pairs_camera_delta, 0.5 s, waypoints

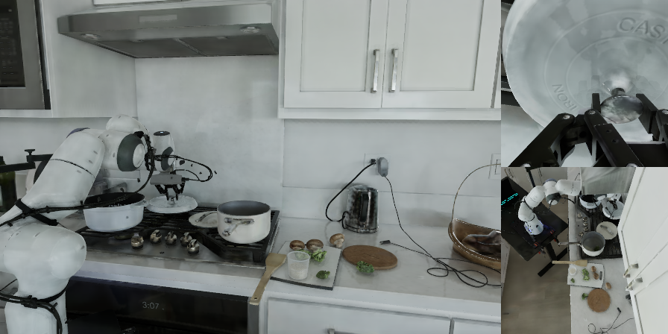R -372 146 1524, 0 84 54, -100 1 -2, 38. Camera 498, 1 -99 -16

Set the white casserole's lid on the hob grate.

position x=+2 y=+14 z=-1 rotation rx=-0.3 ry=+1.1 rz=-0.9 grip=-38
